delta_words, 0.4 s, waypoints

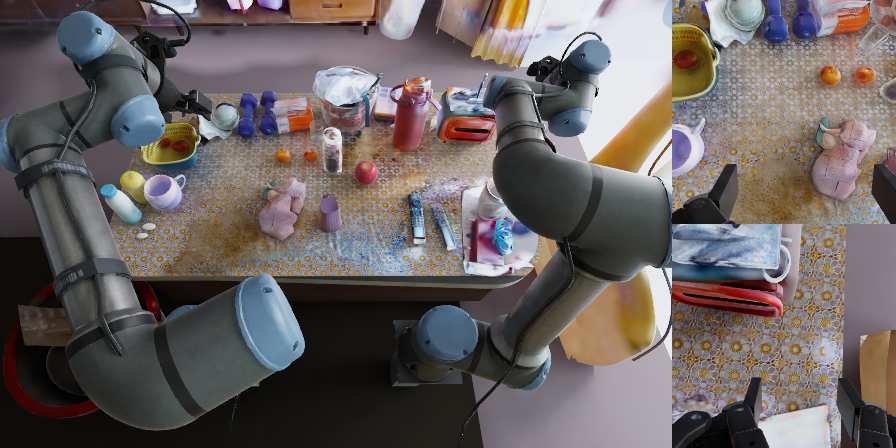R 537 809 785, -1 95 32, 100 -1 4, 54. L -334 621 621, 12 91 39, 99 -11 -3, 88. Camera 1019, 0 87 49, 100 0 0

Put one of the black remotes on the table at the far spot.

R tipaway 0 open 1 L right 142 down 69 away 84 tipnear 12 cw 1 tipright 5 open 1
